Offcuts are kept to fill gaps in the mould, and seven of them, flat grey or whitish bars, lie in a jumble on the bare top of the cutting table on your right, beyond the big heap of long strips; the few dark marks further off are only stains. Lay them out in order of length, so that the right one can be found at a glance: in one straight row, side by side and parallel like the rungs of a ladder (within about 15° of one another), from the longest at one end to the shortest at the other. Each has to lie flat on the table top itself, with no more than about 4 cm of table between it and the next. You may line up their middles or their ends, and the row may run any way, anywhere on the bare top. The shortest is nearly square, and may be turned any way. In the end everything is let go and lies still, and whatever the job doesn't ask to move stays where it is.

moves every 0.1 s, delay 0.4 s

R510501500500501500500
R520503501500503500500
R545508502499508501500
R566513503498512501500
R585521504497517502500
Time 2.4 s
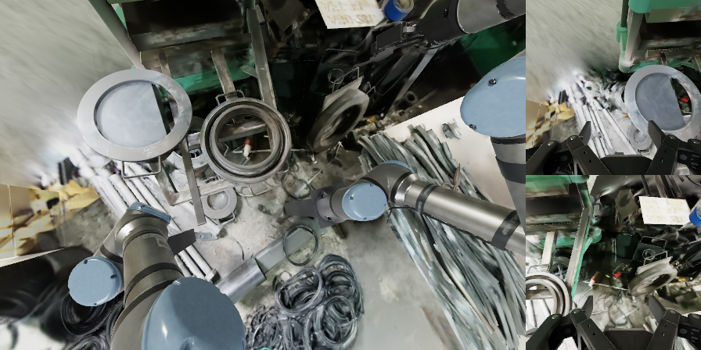C577 R593588351490589544597499524087 L376589296490590543597498525088

R597527504496521502500
R604533504496525502500
R606537504496528502500
R606540503495531503500
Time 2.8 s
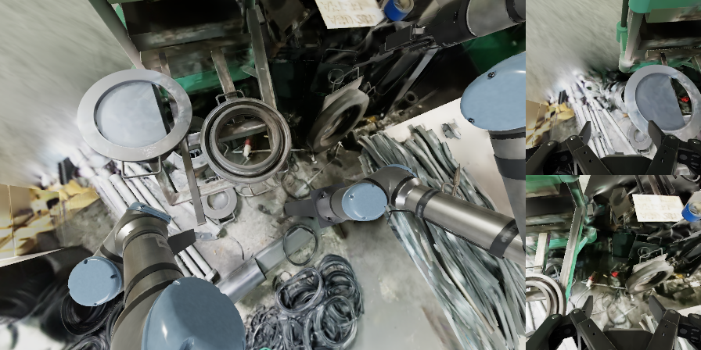C577 R604590352492590544599500517087 L376589296490590543597498525088

R606543503495532503500
R604545503495534503500
R603547503495534503500
R601549502494535503500
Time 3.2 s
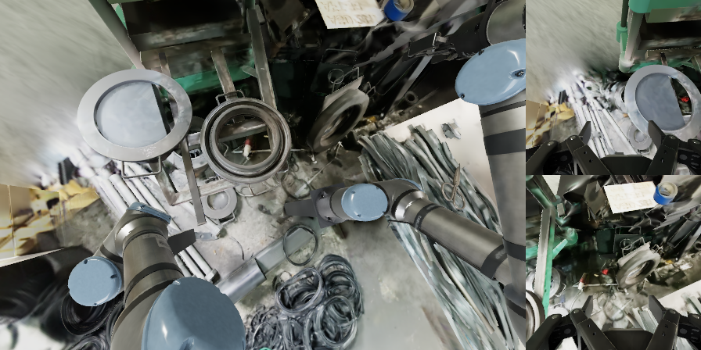C577 R629598353500591542600502496087 L376589296490590543597498525088

R601550502494536503500
R600552502494536503500
R599552503495536503500
R599554503495535503500
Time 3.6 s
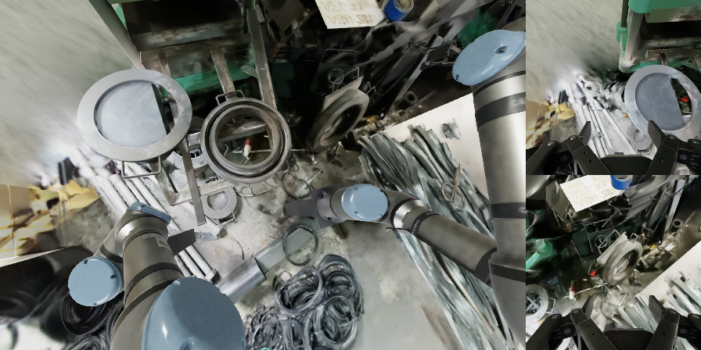C577 R657610354510593535593504465087 L376589296490590543597498525088

R598556502495535503500
R598558502495534503500
R598560502495533503500
R597562502495530502500
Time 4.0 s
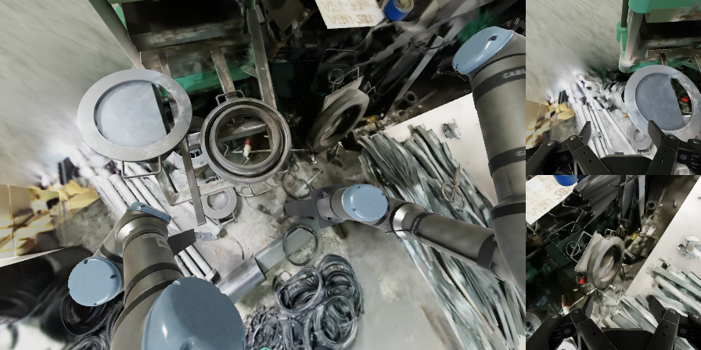C577 R678621355516595528581504441087 L376589296490590543597498525088

R596564502495529502500
R588562502496524502500
R579559502497521501500
R563548502498515501500
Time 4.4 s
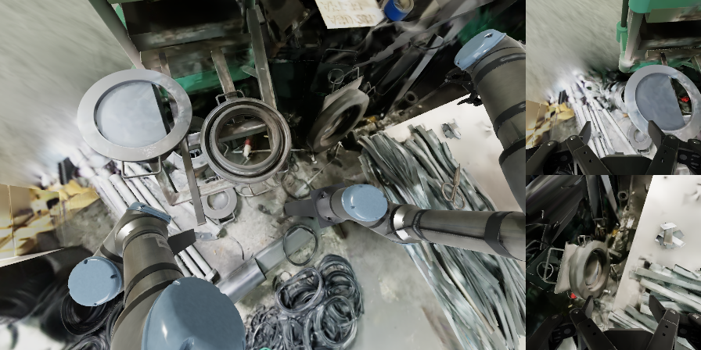C577 R701635356520596518561503421087 L376589296490590543597498525088

R548539501498511501500
R532526501499507500500
R519516500499504500500
R511508500
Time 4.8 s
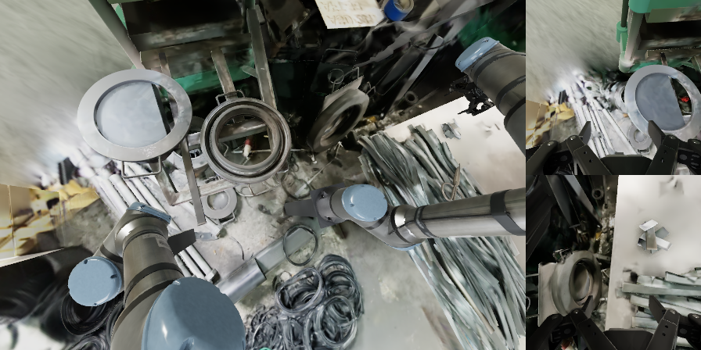C577 R722650356521597511545501410087 L376589296490590543597498525088

R506504500
R503501500
hold
hold
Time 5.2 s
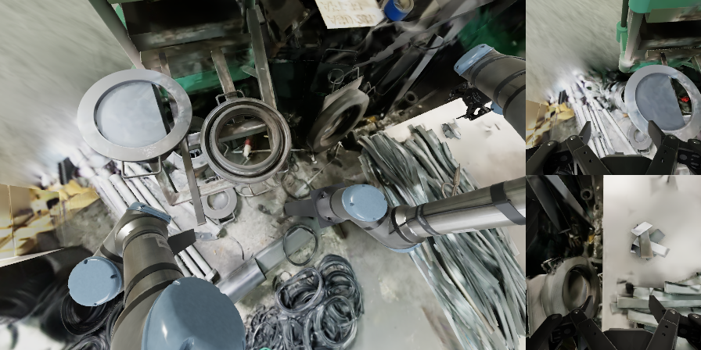C577 R729656356521597509540500408087 L376589296490590543597498525088

hold
hold
hold
R509502500500498501500
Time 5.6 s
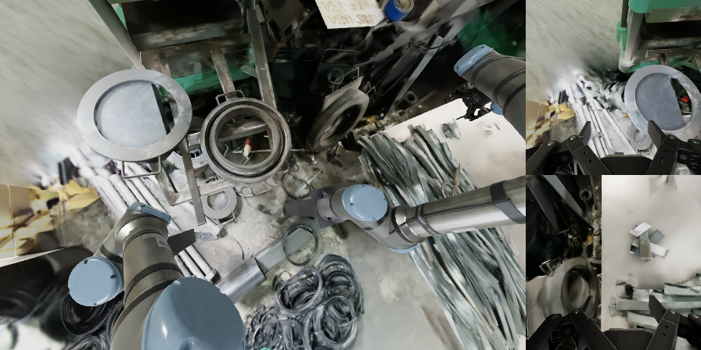C577 R730656356522597509539499408087 L376589296490590543597498525088

R518504500499495501500
R538508500497487504500
R555513500495479506500
R569517500493471508500
R577520499492464509500
R581523499491461510500
R583525498491458511500
R579526498491462510500
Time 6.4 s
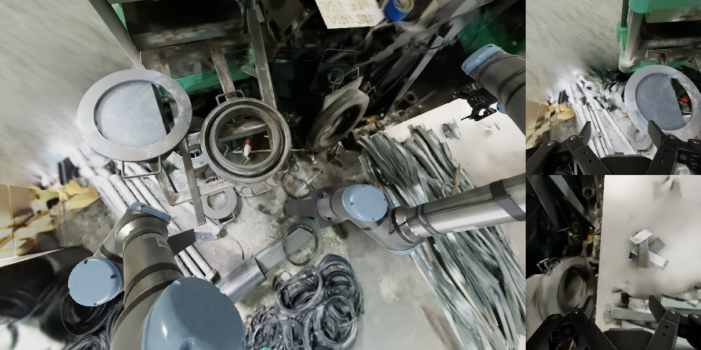C577 R742659356516598508553498415087 L376589296490590543597498525088

R575526497492466509500
R561522498494474507500
R549519498496481506500
R532513498498488504500
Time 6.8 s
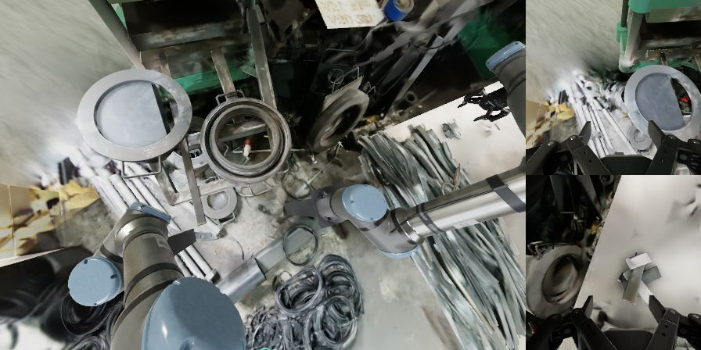C577 R762664356506600504578498437087 L376589296490590543597498525088

R519508499499493502500
R509505499499496501500
R504503500
R501502500
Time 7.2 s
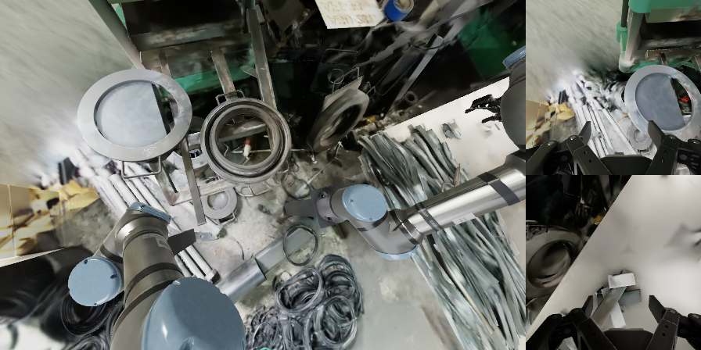C577 R775669356501600500588499452087 L376589296490590543597498525088

hold
hold
hold
hold
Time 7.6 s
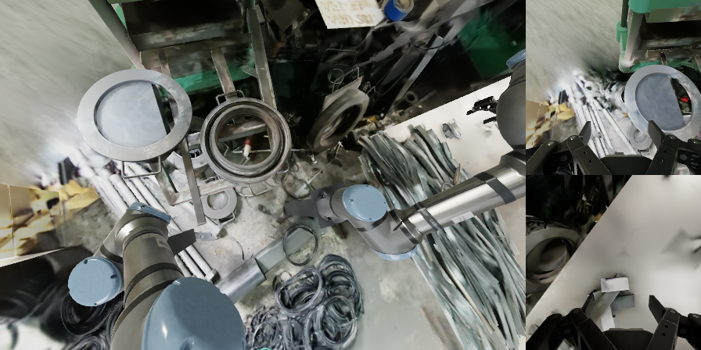C577 R777670356500600500589500454087 L376589296490590543597498525088

hold
R499506502498500504486
R499513504496499507486
R498526506490498515486
R496536507485497522490
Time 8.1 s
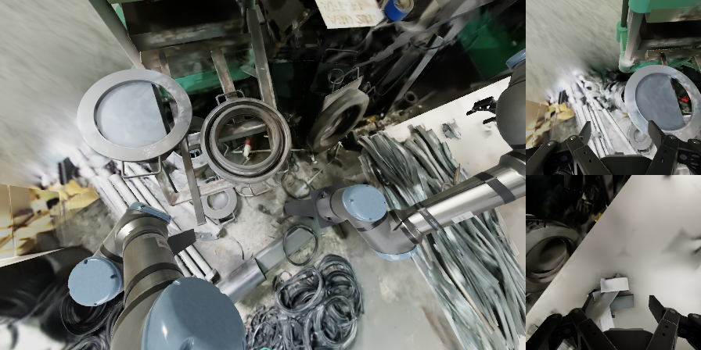C577 R777670356500600500589500454087 L376589296490590543597498525088

R494541505486497521500
R492542502488497517500
R492536499492498511500
R493529498496499506500
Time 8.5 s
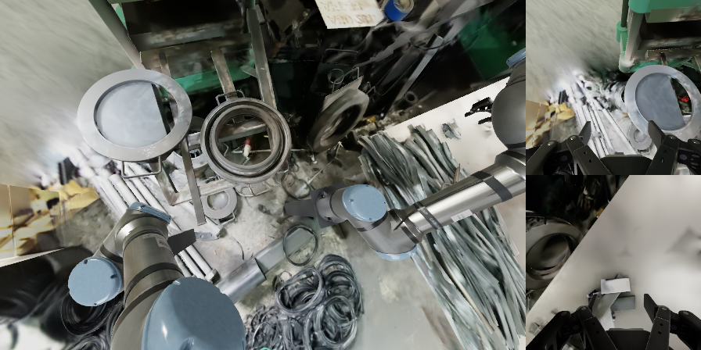C577 R777674357492600494589504455073 L376589296490590543597498525088

R495519499498500503500
R497511499
R498506500
R499504500
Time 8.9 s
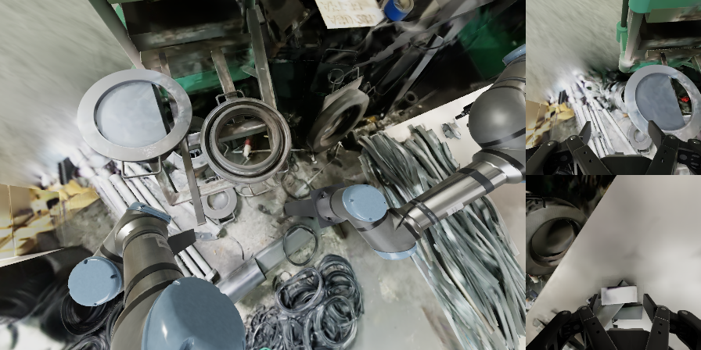C577 R775684357479596484589512456073 L376589296490590543597498525088

R499502501
hold
hold
hold
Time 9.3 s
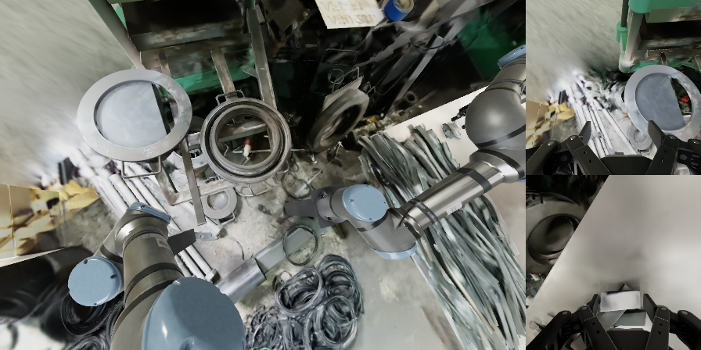C577 R774686357478596484589513456073 L376589296490590543597498525088

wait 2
R500500500500500500460
R500501500500500500460
R500501499500500500460
hold
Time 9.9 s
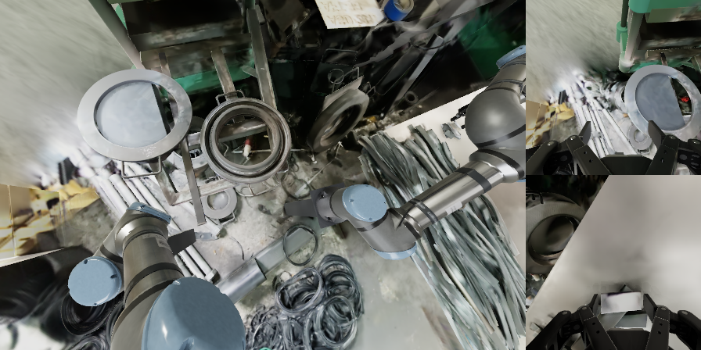C577 R774686357478596484589513456073 L376589296490590543597498525088

R500494499500500500460
R500487499500500500460
R500466497500499500460
R501445495
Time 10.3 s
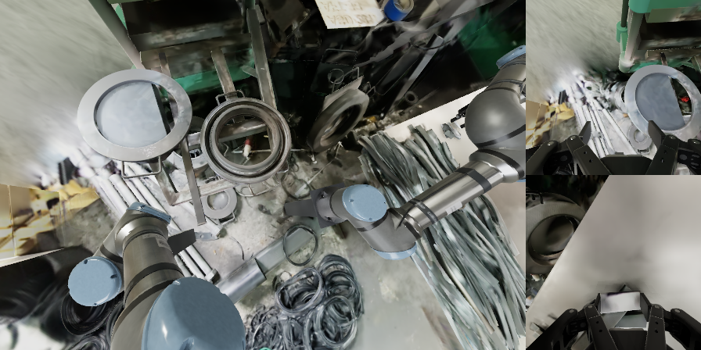C577 R774687357478596484589513456062 L376589296490590543597498525088

R504435481504489498490
R507432465507479496490
R510445449510467494490
R511458437513458492490
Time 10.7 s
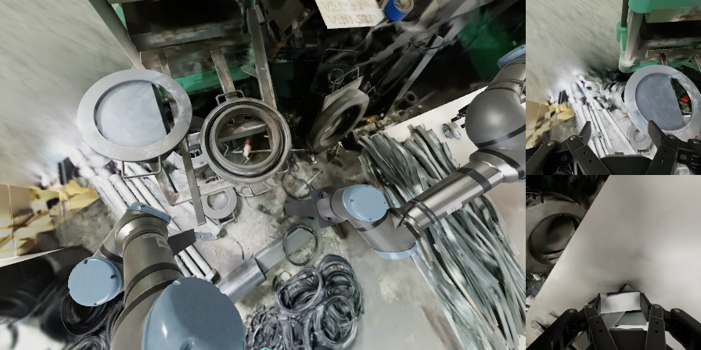C577 R774683357477596484589513456062 L376589296490590543597498525088

R512472430514453491490
R512481426515450490490
R511488427514454491490
R510492429513458491490
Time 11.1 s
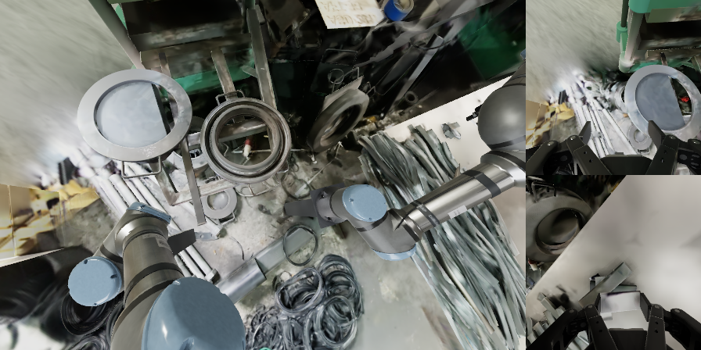C577 R776669348483598486596513475062 L376589296490590543597498525088

R509494440510467493490
R507495451507475495490
R505496467505484497490
R503497480503491498490
